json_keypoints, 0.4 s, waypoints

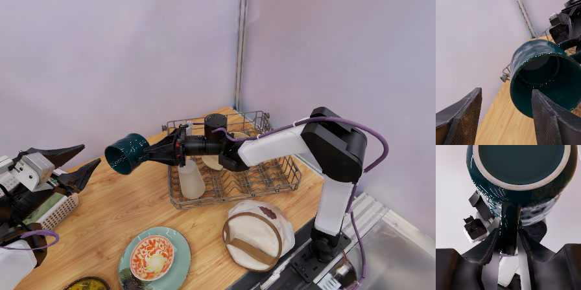R 391 2 276, 53 85 3, -22 17 -96, 14. L 422 134 317, 32 -92 21, -80 -38 -46, 46. Camera -47 89 684, 60 -41 -68, -57 -82 0
{"right": {"points": [328.0, -99.4, 272.5, 395.1, -0.3, 292.0, 387.6, 5.3, 259.4]}, "left": {"points": [384.4, 244.9, 291.4, 396.1, 121.5, 301.9, 448.8, 146.6, 332.3]}}

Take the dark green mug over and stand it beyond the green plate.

{"right": {"points": [328.8, -100.6, 283.0, 394.4, -1.1, 300.2, 390.8, 2.6, 280.8]}, "left": {"points": [383.1, 245.2, 291.2, 395.6, 121.7, 302.0, 449.3, 147.8, 331.9]}}
